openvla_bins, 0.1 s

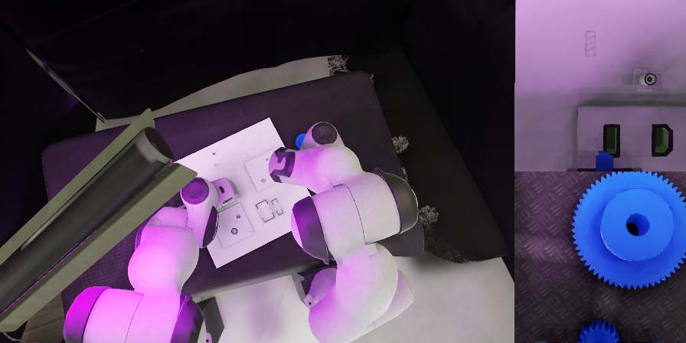R 176 -41 1270, 0 21 98, 89 -44 10, 31. L -152 107 1200, 0 21 98, 89 -44 9, 9. Camera 1257, 0 -21 -98

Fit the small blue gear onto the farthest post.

128 128 128 128 128 128 103 128 127 129 128 128 128 0
